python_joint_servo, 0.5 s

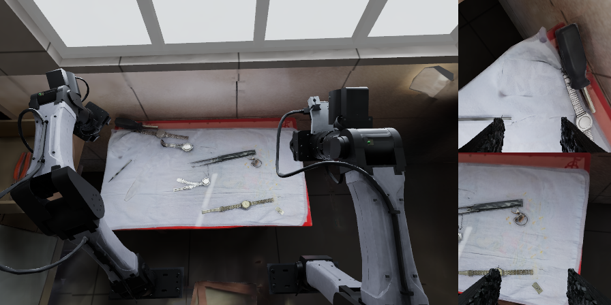R joints -1 74 87 -73 -10 -1, 295 -205 275, 48 17 -86, 8 -99 -15, 49. L joints 19 116 109 -63 0 -38, 444 382 153, 32 10 -94, 80 -56 21, 43. Camera 7 -25 821, 45 0 -89, -3 -100 -2
right.servo_j([-0.014, 1.298, 1.518, -1.274, -0.173, -0.023])
right.gripper.move(0.049)
left.servo_j([0.330, 2.032, 1.897, -1.094, 0.004, -0.672])
left.gripper.move(0.043)

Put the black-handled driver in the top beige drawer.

right.gripper.move(0.050)
left.servo_j([0.217, 2.134, 1.641, -0.548, -0.013, -1.193])
